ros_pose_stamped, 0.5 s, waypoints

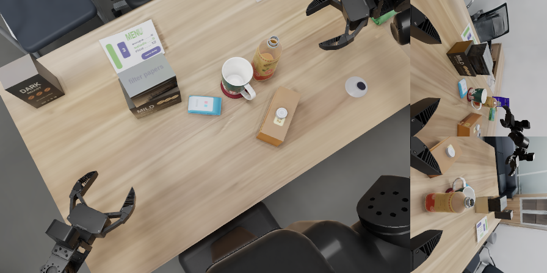R 441 -467 180, 26 87 -43, 96 -28 0, 94. L 378 147 160, 54 -78 -30, -82 -57 -1, 94. Camera 210 1 874, 19 -12 -97, -53 -85 0
right_pose: {position: {x: 0.4405, y: -0.4668, z: 0.1802}, orientation: {x: -0.675, y: -0.507, z: -0.430, w: 0.320}}
right_gripper: {position: 0.0944}
left_pose: {position: {x: 0.3777, y: 0.1468, z: 0.1596}, orientation: {x: 0.713, y: -0.375, z: 0.525, w: 0.273}}
left_gripper: {position: 0.0940}

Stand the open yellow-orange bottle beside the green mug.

finished: true
